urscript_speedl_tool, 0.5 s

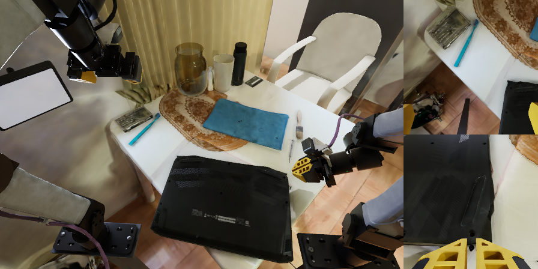R 258 533 333, -84 53 11, 16 4 99, 3. L -221 278 442, 1 89 45, 100 2 -4, 93. Camera 592, -2 74 67, 100 3 0

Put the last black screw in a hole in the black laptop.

speedl(in_tool([0.002, -0.001, 0.023, -0.01, 0.01, 0.00]), a=5) # right
rq_move(255) # right
speedl(in_tool([0.000, 0.000, 0.000, 0.00, 0.00, 0.00]), a=5) # left
rq_move(0) # left
